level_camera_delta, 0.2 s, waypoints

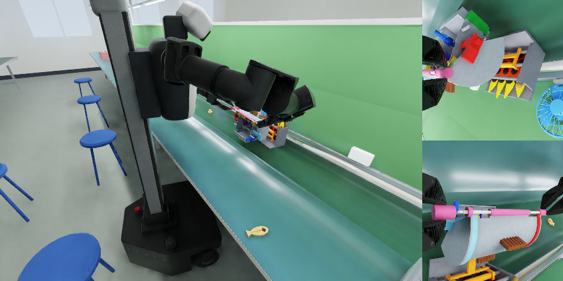R 258 453 901, -31 69 65, 90 0 43, 19. L 128 445 1155, 86 35 -38, 44 -88 19, 15. Camera 647, 0 51 86, 100 0 0

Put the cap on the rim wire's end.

R497500506499500499487 L499501500499500501496
